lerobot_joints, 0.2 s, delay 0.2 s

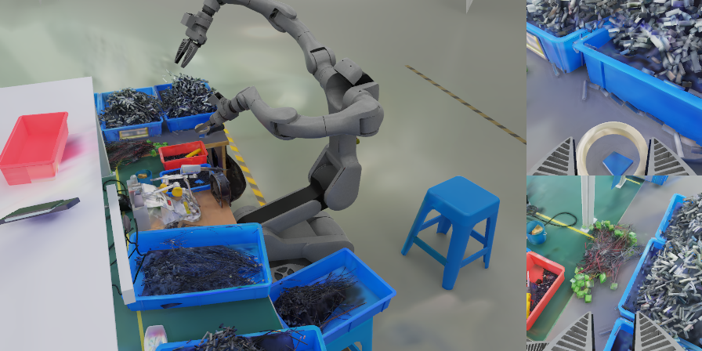R joints 88 -69 -148 -80 50 -64 63, 549 -514 362, 59 13 -80, 38 -91 13, 38. L joints 5 -16 88 -70 -104 33 42, 491 -435 66, 48 -61 -63, -79 -61 0, 69. Camera 888 1480 1112, -28 -77 -56, -94 34 0
{"right_j1.pos": 87.6, "right_j2.pos": -69.1, "right_j3.pos": -148.3, "right_j4.pos": -79.6, "right_j5.pos": 50.5, "right_j6.pos": -64.0, "right_j7.pos": 62.7, "right_grip.pos": 32, "left_j1.pos": 4.7, "left_j2.pos": -16.3, "left_j3.pos": 87.7, "left_j4.pos": -70.3, "left_j5.pos": -103.7, "left_j6.pos": 33.1, "left_j7.pos": 42.0, "left_grip.pos": 57}

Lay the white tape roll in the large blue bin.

{"right_j1.pos": 87.6, "right_j2.pos": -69.1, "right_j3.pos": -148.3, "right_j4.pos": -79.6, "right_j5.pos": 50.5, "right_j6.pos": -64.0, "right_j7.pos": 62.7, "right_grip.pos": 33, "left_j1.pos": 2.6, "left_j2.pos": -5.4, "left_j3.pos": 82.2, "left_j4.pos": -84.7, "left_j5.pos": -110.0, "left_j6.pos": 37.3, "left_j7.pos": 49.1, "left_grip.pos": 52}
